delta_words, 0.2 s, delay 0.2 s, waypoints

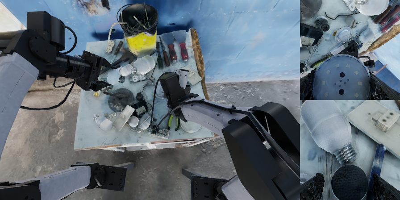R 99 579 302, 17 69 70, 97 0 -23, 55. L -152 386 247, 53 80 28, 37 -52 77, 53. Camera 613, -5 92 38, 100 5 0

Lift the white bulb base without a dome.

R right 1 down 1 near 1 tipnear 1 close 5 L down 1 tipaway 0 close 10
